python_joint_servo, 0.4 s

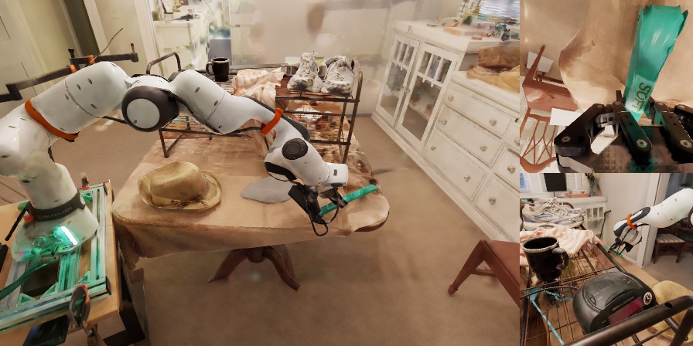R joints -13 62 -6 -69 52 163 -61, 828 -265 41, 61 1 -79, -1 100 0, 32. Camera 270 -804 675, 35 74 -57, 91 -42 0
arm.servo_j([-0.230, 1.087, -0.104, -1.207, 0.911, 2.839, -1.073])
arm.gripper.move(0.032)

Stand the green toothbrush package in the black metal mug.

arm.servo_j([-0.198, 0.733, -0.122, -1.527, 0.794, 2.735, -1.209])
arm.gripper.move(0.000)
